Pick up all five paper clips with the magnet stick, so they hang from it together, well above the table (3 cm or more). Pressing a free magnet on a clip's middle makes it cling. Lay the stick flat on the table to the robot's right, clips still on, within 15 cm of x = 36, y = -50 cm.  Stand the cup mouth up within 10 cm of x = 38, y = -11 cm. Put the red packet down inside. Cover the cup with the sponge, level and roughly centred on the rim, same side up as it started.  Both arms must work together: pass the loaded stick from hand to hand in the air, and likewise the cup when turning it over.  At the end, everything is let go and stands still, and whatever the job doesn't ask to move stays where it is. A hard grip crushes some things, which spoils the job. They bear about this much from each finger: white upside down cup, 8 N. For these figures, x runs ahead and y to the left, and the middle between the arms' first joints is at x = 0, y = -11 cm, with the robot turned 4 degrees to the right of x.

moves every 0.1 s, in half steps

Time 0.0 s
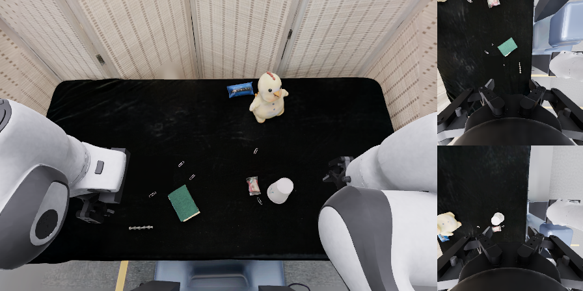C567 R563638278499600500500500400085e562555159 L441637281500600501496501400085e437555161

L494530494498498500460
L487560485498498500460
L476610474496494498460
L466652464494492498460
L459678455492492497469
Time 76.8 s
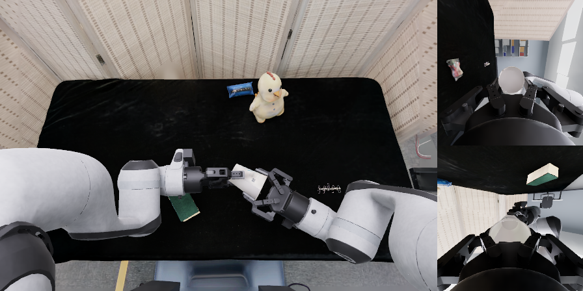C567 R521664296413500550450500413070e568552224 L517666298600500505500400500060e438560242

hold
hold
hold
hold
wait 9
L500500500500500500525
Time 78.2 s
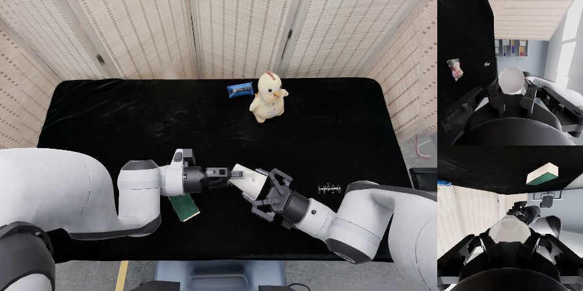C567 R521665296413500550450500413070e569552225 L517666298600500505500400500062e438560242

L500500500500500500525
L500500500500500500522
L502500500500500500513
hold
hold
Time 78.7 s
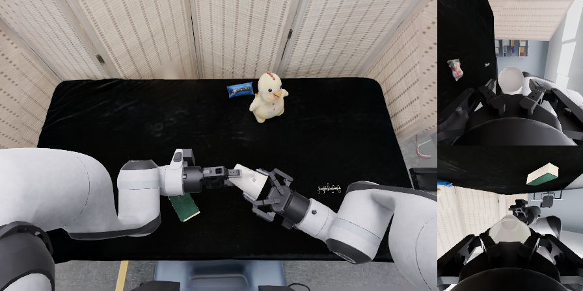C567 R521665296413500550450500413070e569552225 L517666298600500505500400500085e438560242

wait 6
L500498498
L498500500
L480500499
L462500498
L424498495500500506500
L392498491499500512500
R498494500497500492500 L356494489500500536500
R498488500491500483500 L333488483500500558500
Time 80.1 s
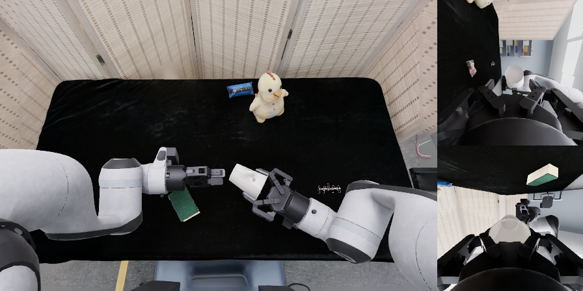C567 R521665296413500550450500413070e569552225 L505668299600505504505400498085e435559240

R490488497480500465500 L317480480501500582500
R484484497469500448500 L309472476502500598500
R468496492462502435500 L305468474501498608500
R459510487461504427500 L303470471503498610500
R453528483459508425500 L301474471503498612500
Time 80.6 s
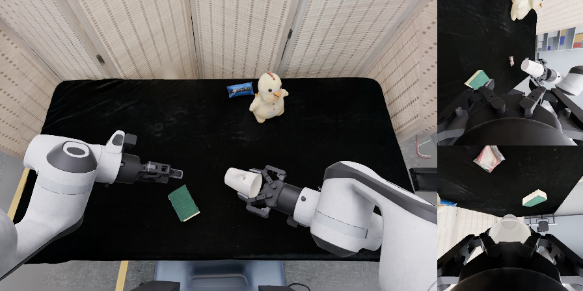C567 R518670297418539543454500411070e561547206 L469667298580560500560420494085e436548212

R453546483459510425500 L301480471503498610500
R455560487457510425500 L301486473503498608500
R457572489455508425500 L305490476503498608500
R462580496455508427500 L331492479502498594500
R464588500456508429500 L357494483501498580500
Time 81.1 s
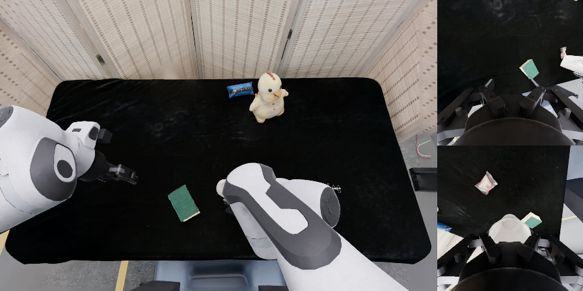C567 R508679293454585526454502411070e554547202 L430664295519598498598481488085e443547194

R472592500458510433500e479520613 L409496486503496552500
R474594500458510433500e487524617 L449498489504494530500
R474590496462510435500e488528618 L477500490503492516500
R474588494464510436500e487532617 L485500491503492510500
R480584495468512440500e485534611 L486500493503492508500
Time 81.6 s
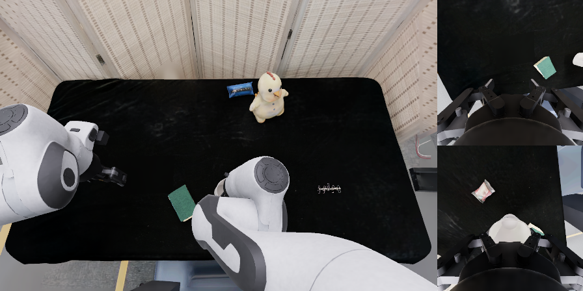C567 R503688294478597511455499411070e551549214 L422664294504600498599496488085e446547192

R488582493471512446500e481536605 L486498493503494508500
R498576496477512456500e482534593 L490498493504494506500
R504566498484512469500e483530577 L494498496504496504500
R506552500489510481500 L498498498
R508538501493510492500
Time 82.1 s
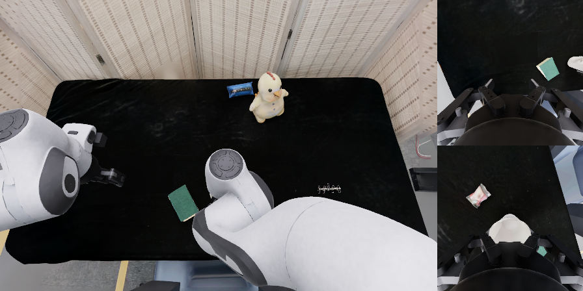C567 R501698293497600502453501411070e549553225 L421664293501600500600499491085e447547190

R510524499494508494500
R510514497494508496500
R508510497496506496500
R508508495496506496500
R508508493496506496500
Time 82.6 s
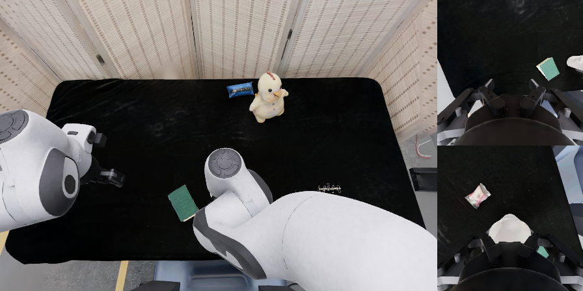C567 R502700294498600502453500412070e549554227 L421663293500600500600500491085e447547190

R510508493496506496500
R508508495496506496500
R506506494
R506506496
R504506496
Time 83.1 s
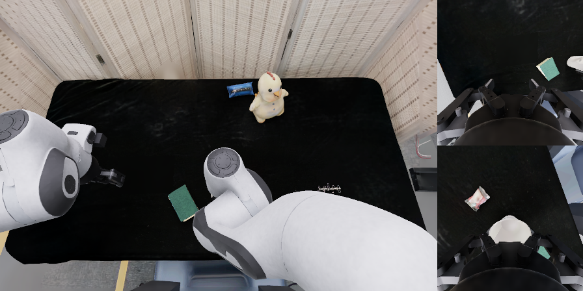C567 R502700293500600500450500413070e549554227 L421663293500600500600500491085e447547190

R502506498
hold
hold
hold
hold
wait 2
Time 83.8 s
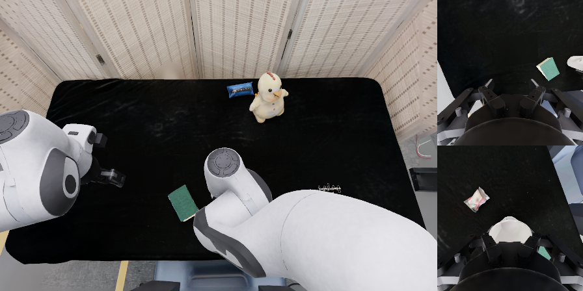C567 R503701293500600500450500413070e549555228 L421664293501600500600499491085e447547190

R500498500500500502515
R500498500500500502515
R500498500500500502512
hold
R500496502
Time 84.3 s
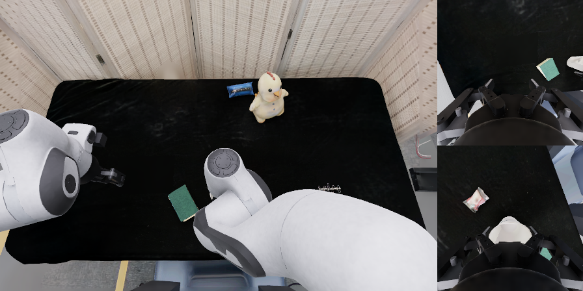C567 R503701292500600499450500413085e549555228 L421664294501600500600499491085e447547190

R500496502
R500496502
R500496502
R500496502
R498496502
R498496502
R498492500
R498488500
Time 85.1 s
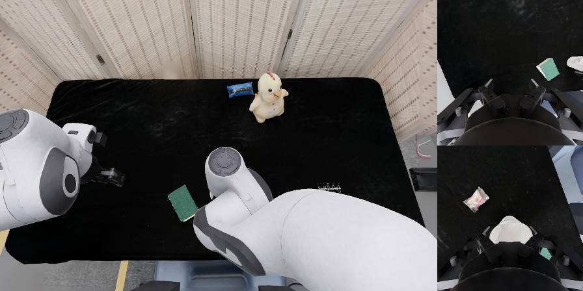C567 R503701293499600499450499414085e549555228 L421664294501600500600499491085e447547190

R500472498
R502456498
R506434496498494498500
R510418495496492496500
R516420499492480495476
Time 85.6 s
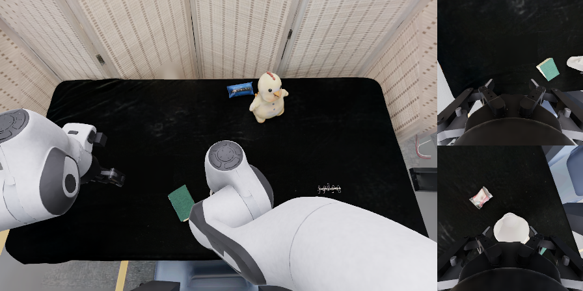C567 R502694294498600500451499413085e550552223 L421664294501600500600499491085e447547190

R522430503488470495476
R528448508484458497480
R531466512480450497488
R533474516474440500500
R535478520470434502500
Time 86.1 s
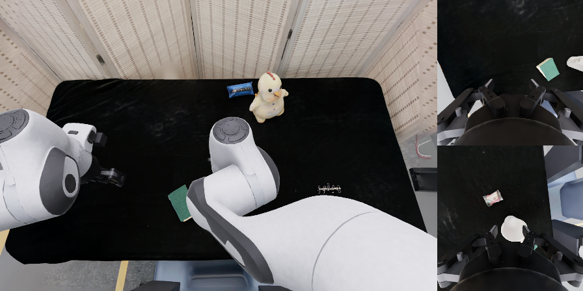C567 R507683296501599490481490402061e552550218 L421664294501600500600499491085e447547190

R534488526466428506500
R536500532463422510500
R538518536461418514500
R540532539459416517500
R541542543457414521500
